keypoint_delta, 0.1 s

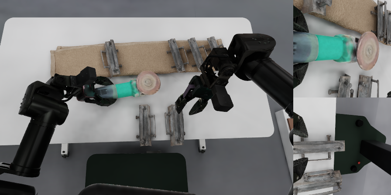R 178 763 191, -28 87 -40, -96 -30 2, 44. L -98 836 292, 70 69 16, 22 0 -98, 59. Camera 858, 4 95 31, 100 -4 0

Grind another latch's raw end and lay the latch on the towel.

R497502498510501500502499491 L500500500491500540509500459
